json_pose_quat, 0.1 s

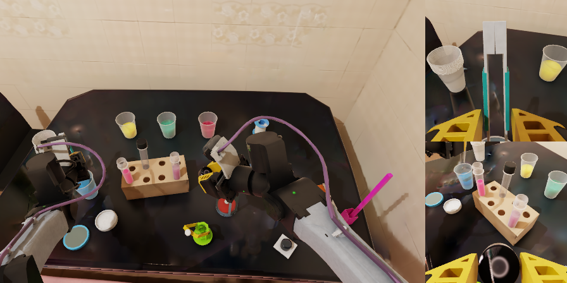R 283 4 256, 41 78 -48, 88 -47 0, 30. L 364 399 177, 88 35 -33, 37 -93 1, 19. Camera -61 -31 788, 64 4 -77, 7 -100 0
{"right": {"position": [0.283, 0.004, 0.256], "rotation": [0.264, -0.737, -0.442, -0.438], "gripper": 0.030}, "left": {"position": [0.364, 0.399, 0.177], "rotation": [0.107, -0.801, -0.156, -0.568], "gripper": 0.019}}

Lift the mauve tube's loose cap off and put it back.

{"right": {"position": [0.283, 0.004, 0.257], "rotation": [0.264, -0.736, -0.443, -0.438], "gripper": 0.000}, "left": {"position": [0.359, 0.400, 0.167], "rotation": [0.116, -0.797, -0.160, -0.571]}}
